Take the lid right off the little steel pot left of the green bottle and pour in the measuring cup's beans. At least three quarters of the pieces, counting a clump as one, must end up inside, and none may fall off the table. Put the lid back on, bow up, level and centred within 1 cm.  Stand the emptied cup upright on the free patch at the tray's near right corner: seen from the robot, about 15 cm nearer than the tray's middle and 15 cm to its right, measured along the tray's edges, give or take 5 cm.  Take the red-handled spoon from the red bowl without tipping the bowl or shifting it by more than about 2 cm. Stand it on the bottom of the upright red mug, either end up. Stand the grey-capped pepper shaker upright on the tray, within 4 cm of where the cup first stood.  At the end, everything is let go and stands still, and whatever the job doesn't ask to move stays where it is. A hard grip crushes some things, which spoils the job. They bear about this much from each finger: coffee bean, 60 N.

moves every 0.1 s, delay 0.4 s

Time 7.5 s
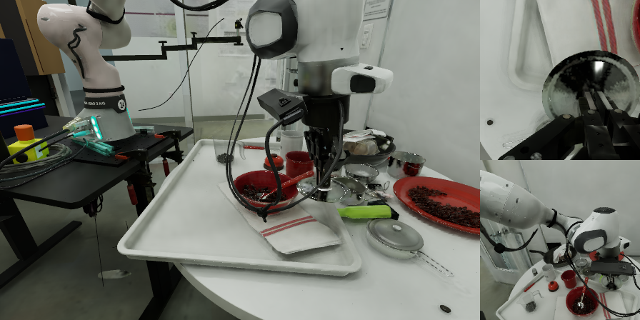C524 R534559344513599501488501599003e446443413

R421527509501507500498
R448540512501506500498
R470549514501505500498
R487547513501504500498
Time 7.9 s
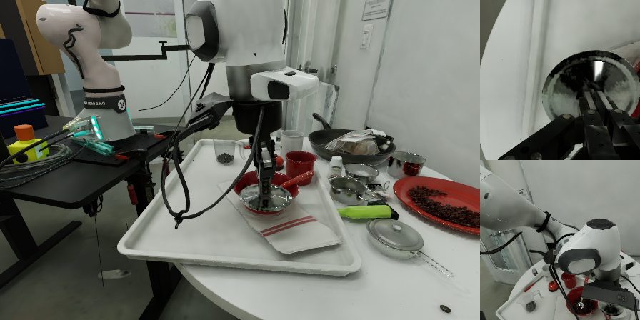C524 R506562340512599500495501600003e436432413

R494543510500503500498
R496535506
R497528503
R499521500
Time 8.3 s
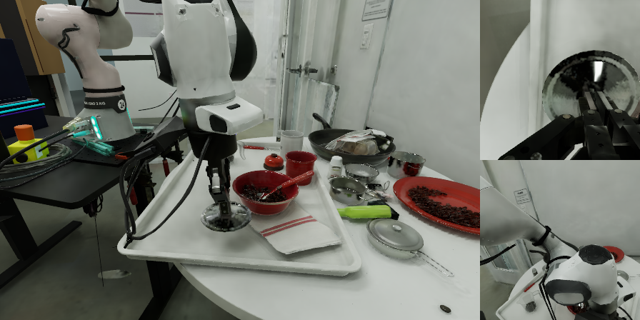C524 R491574341512599500501500600003e434432410

R499517499
R499510499
R499505500
hold
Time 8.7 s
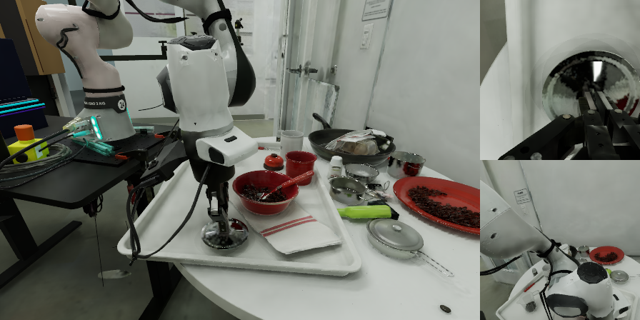C524 R490585343512599500502500600003e437438407

R499499501
R499499501
R498499501
R498499501
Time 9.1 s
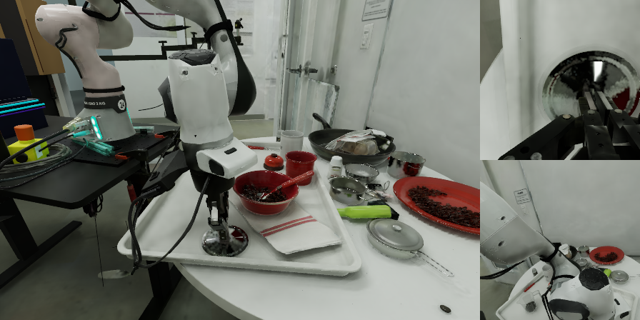C524 R490589342512599500503500600003e438441405

R499499502
R499499502
R499499502
R499499502
R498499501
R498499501
R498499501
R498499501
R498499501
R498499501
R499499501
R499499501
R499499501
R499499501
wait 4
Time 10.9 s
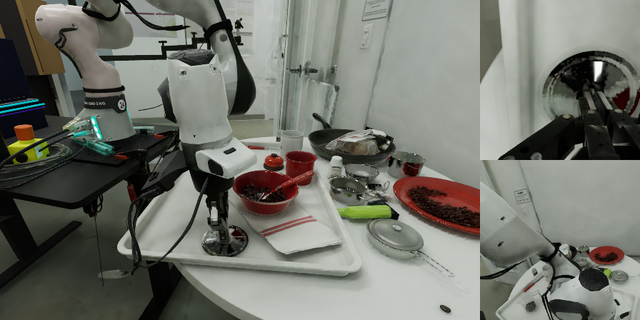C524 R490589343512599500503500600003e438440405

hold
R501498500500500500528
R501497500500500500528
R500496500500500500526
R500496500500500500517
R499491501501500501509
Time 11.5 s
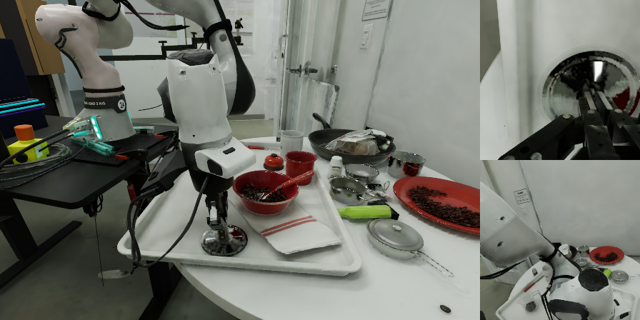C524 R490589343512599500503500600004e438440405

R499486501
R499472504502502504525
R498461507503503507525
R499453515504505512523
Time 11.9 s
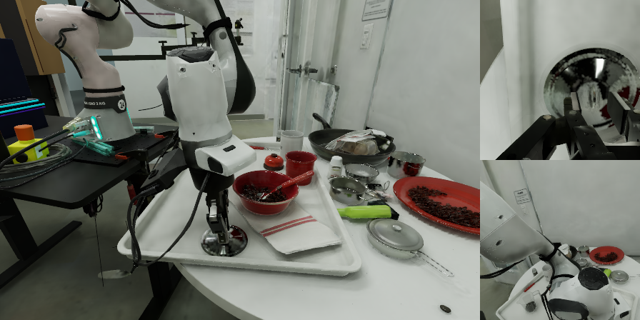C524 R490588342513599499503500600030e437439406

R500451522504507516514
R502458538505509520506
R504466550506511524500
R507476560506512526500
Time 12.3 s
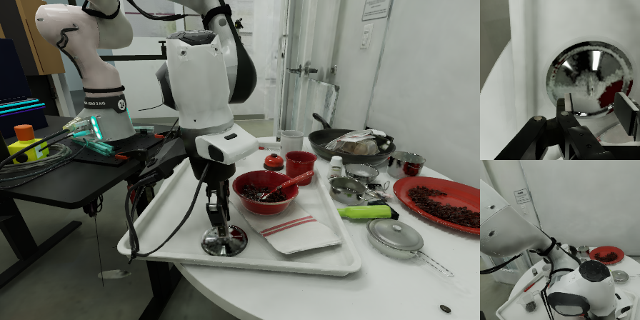C524 R491581343511599501504499600045e437436409

R509484562505512527500
R509489562504512528500
R509493560504512528500
R509496558503511528500
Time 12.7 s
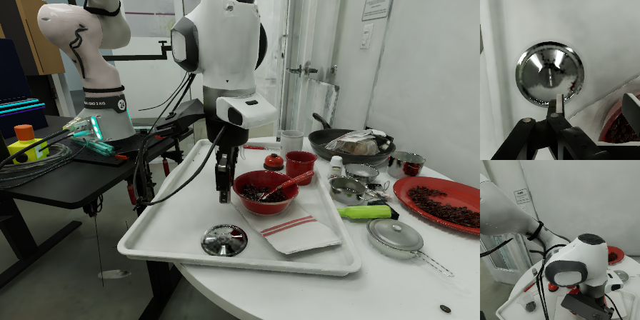C524 R492569355494599509512492599055e437429419

R511499556502511528500
R512502556502511528500
R514503558502511528500
R516504559502511528500
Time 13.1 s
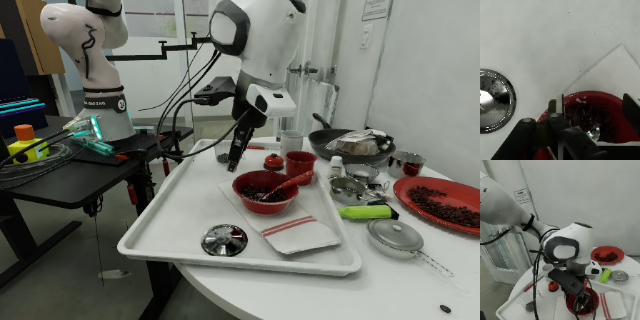C524 R495563379473594520525487596055e441429427

R518504561503511527500
R519504560503511526500
R519504558503511526500
R518504549502509523500
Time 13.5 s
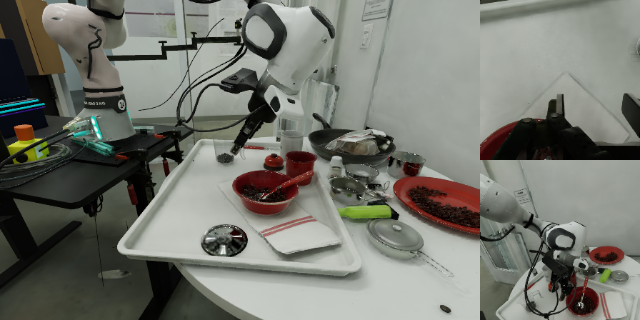C524 R497561400453583530537488592055e447434431

R516505541501508521500
R513505528499506516500
R511505518498505513500
R508505508497503509500
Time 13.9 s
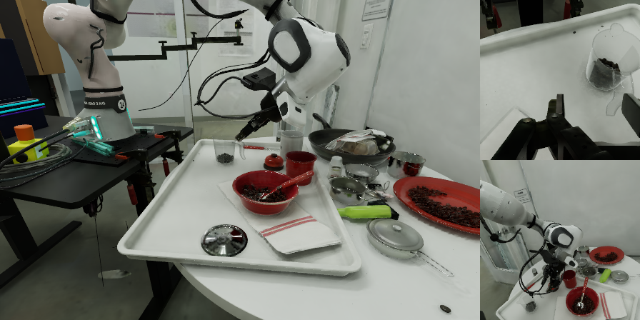C524 R500559420439568541548491587055e454443433

R506505502497502507500
R505505499497501506500
R504505498497501505500
R504506498496501505500
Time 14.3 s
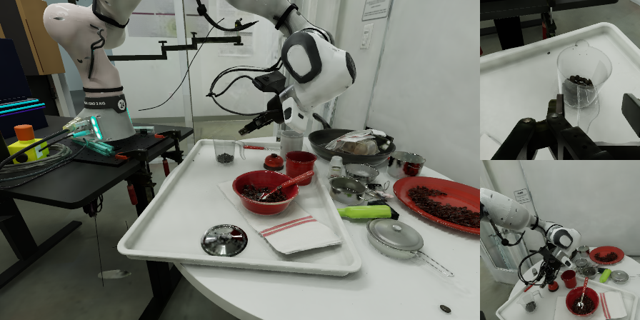C524 R503559431433558547554494584055e459451434

R503506498496501505500
R503506498497501504500
R503505497498500502500
R503502497
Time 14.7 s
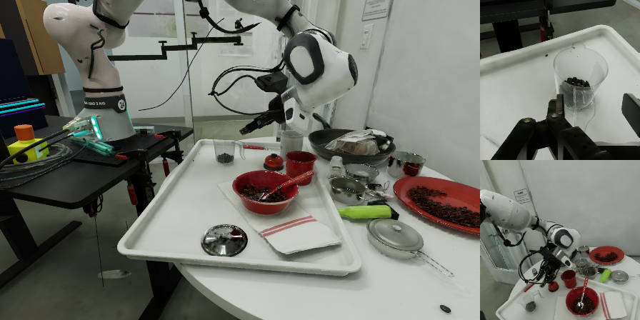C524 R503559431432557547554495584055e459453433

R502499497
R501497498
R500497498
R499498499
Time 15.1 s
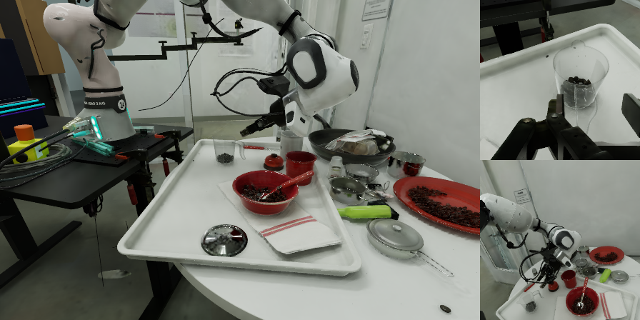C524 R504561431431555546555499583055e461456433

R498499500
R498499500
R498499500
R498499500
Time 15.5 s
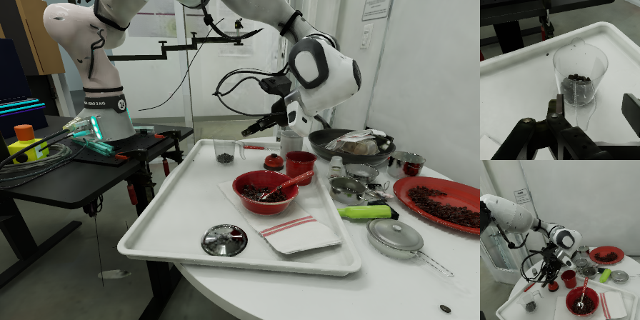C524 R505560431431555546555500583055e461457433

R498499500
R498499500
R498499500
R498499500
R498499500
R498499500
R498499500
R498499500
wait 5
R501502500
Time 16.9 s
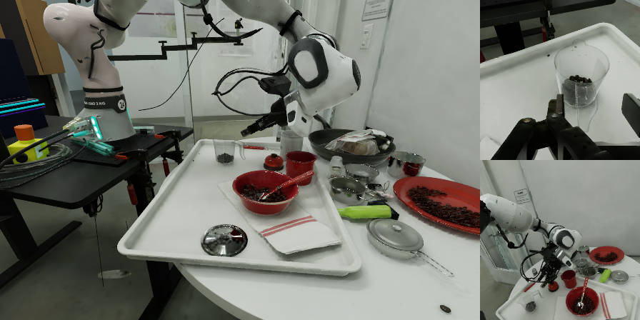C524 R504560431430555546555500584055e461456433

R501502500
R498508502
R495514505499499500500
R489524510499498500500
R485531514500497500500
R484532514
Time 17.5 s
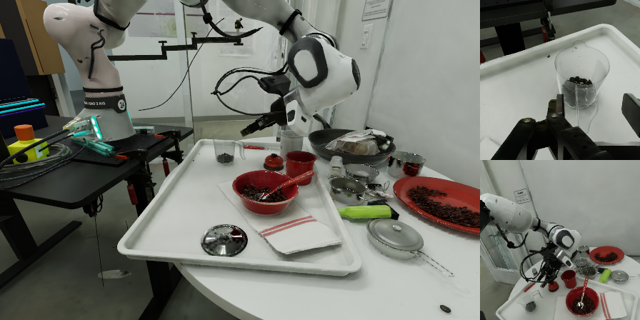C524 R504560431430555546555499584055e461456434

R484530513
R487525510
R489521508
R494514506
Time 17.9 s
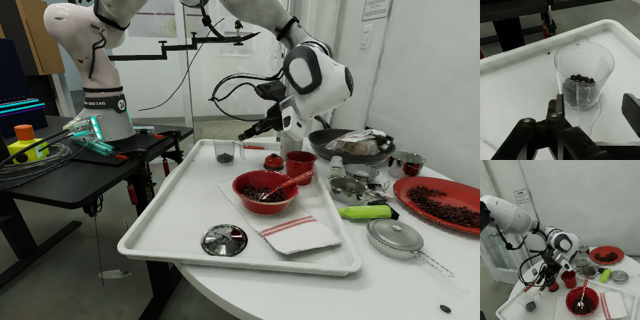C524 R501565433430556544553500585055e461456435

R498509504
R502505504
R503504503
R503503503500500499460
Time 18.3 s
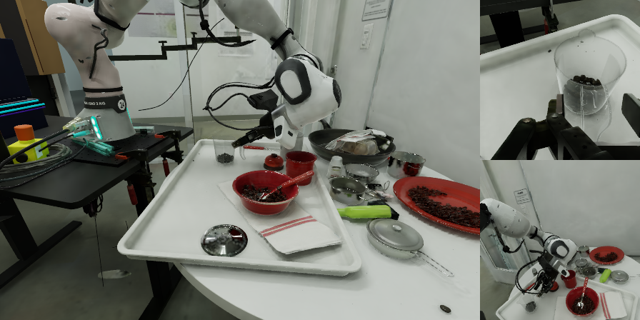C524 R496572436429555543552500586055e461456437

R503503502500500500460
R502502501500501500460
R501501500500501500460
R501501499500501500465
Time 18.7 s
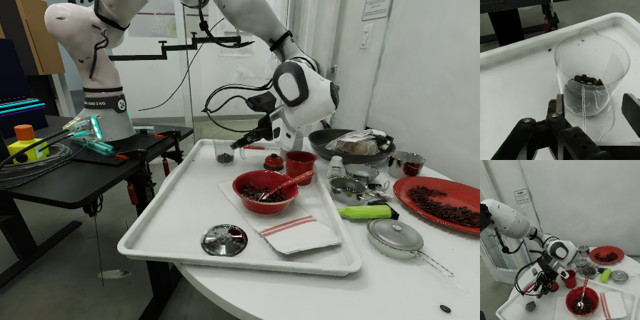C524 R495573436429556543552500586054e461456437

R501501500500501500474
R501494500500501500475
R501487500500501500475
R505472498499500498475
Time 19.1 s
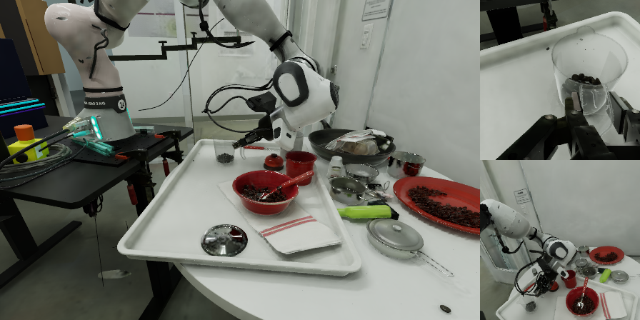C524 R496574437429556543551500586026e461456437

R509458495498499496490
R519442489496497490490
R525431483494495486490
R530425478493494482490
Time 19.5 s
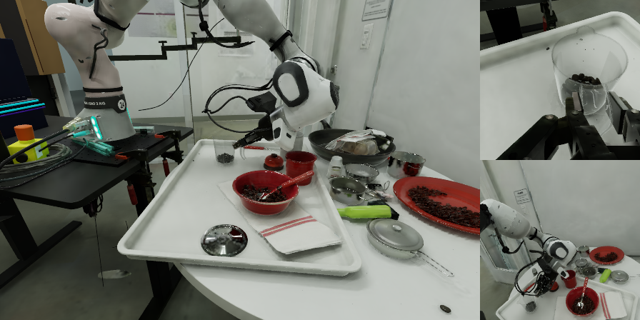C524 R496573437429556543552499586026e461455437

R532425476492493479490
R535433473492492477490
R538441472491491477490
R543453469491490477490
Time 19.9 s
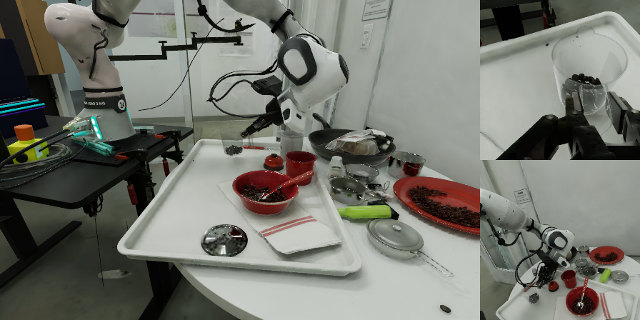C524 R504561433435565540550497587026e457447437

R548462467491490477490
R555473464491489477490
R561481461491489478490
R565490459491490478490
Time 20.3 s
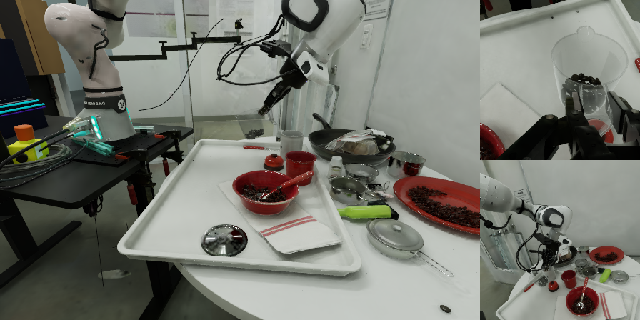C524 R518541425450581530544493590026e450436438

R568496457491490479490
R570506455491490479490
R571513454491490479490
R571520455491490479490
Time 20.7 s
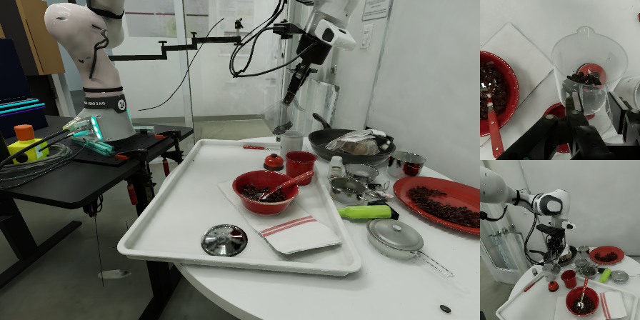C524 R534533414470593520535492593026e447432438

R572524458491490479490
R570529462492490479490
R569531466492490479490
R560531472494491481490
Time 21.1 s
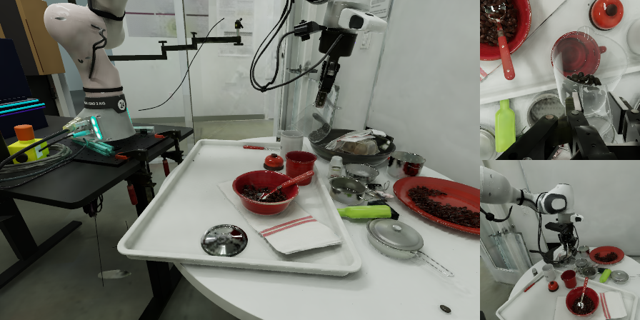C524 R553534402492599509527493596026e450437436

R553529477495492484490
R541521484497493488490
R532514489498494491490
R523506495499495494490
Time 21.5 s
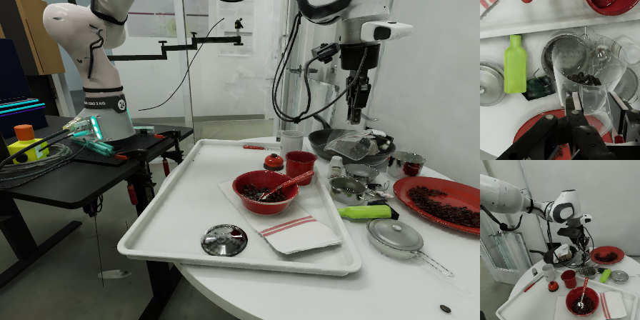C524 R571542389513599500519498598026e456446432

R516501499499496496490
R512499502500496498490
R510499504500496498490
R508499504500496499490
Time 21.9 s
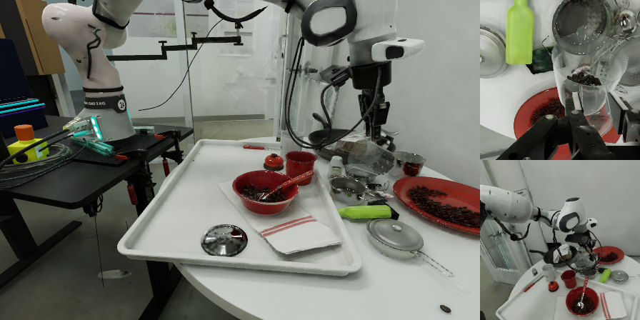C524 R581549383524597496515500599026e459454429

R507500504500497499490
R506501503
R504501502
R502501502
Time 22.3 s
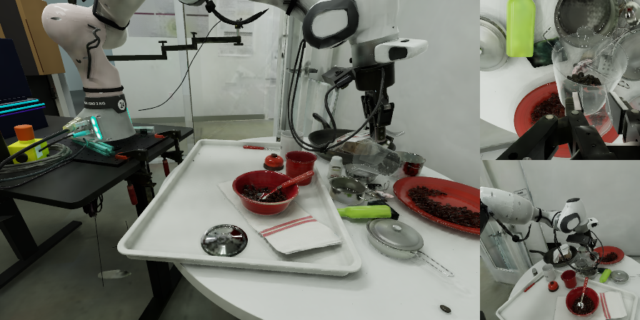C524 R583549383526596496515500599026e460456429

hold
hold
R498499501
R498499500
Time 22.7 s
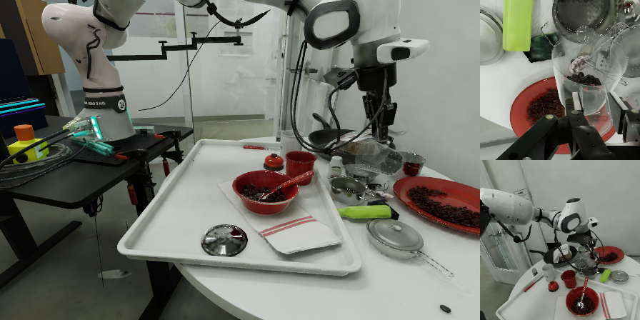C524 R584549383528596497512500599026e460457429

R497499499
R497499499
R498499499
hold
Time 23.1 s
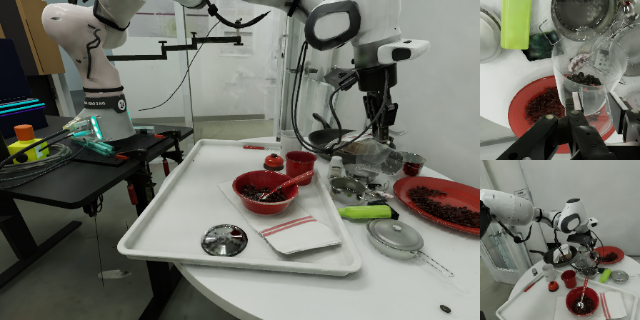C524 R585549384528596497512500599026e460458429

hold
hold
hold
R498503501500500497490
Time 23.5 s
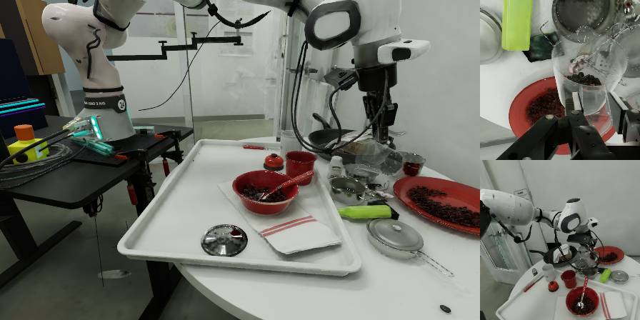C524 R584549384527596497512500599026e460458429

R497506502500500493490
R495512503499500487490
R491517505498499483490
R485517508498499482490
R481515509498499481490
R478509509498499481490
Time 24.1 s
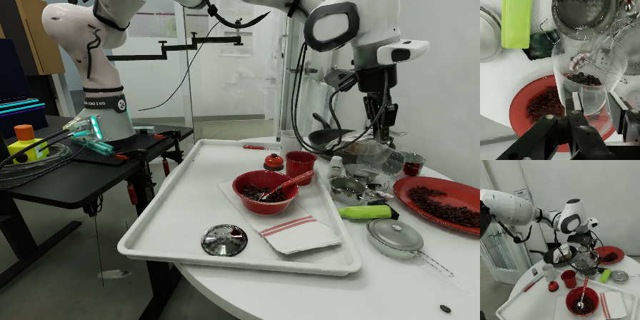C524 R585550383531595496513500599026e460457429

R477503508498498482490
R476498508498498483490
R477494508498498484490
R479491507497498485490
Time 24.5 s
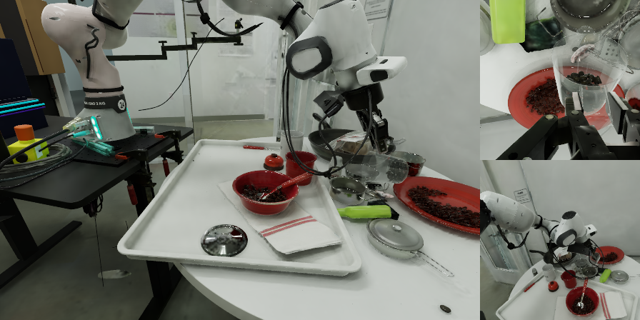C524 R586557383548588494513500599026e459455428

R480490507497499486490
R483491507497499486490
R485493506496499485490
R487495506496499485490
